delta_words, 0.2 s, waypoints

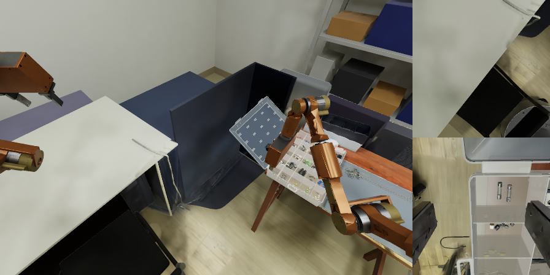R 277 641 477, 0 100 0, 65 0 76, 51. L -454 320 449, 3 94 34, 100 -2 -2, 84. Base. Camera 728, 0 72 70, 100 0 0

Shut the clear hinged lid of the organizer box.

R left 8 up 9 near 2 tipaway 0 open 9 L right 0 tipaway 0 B500500501
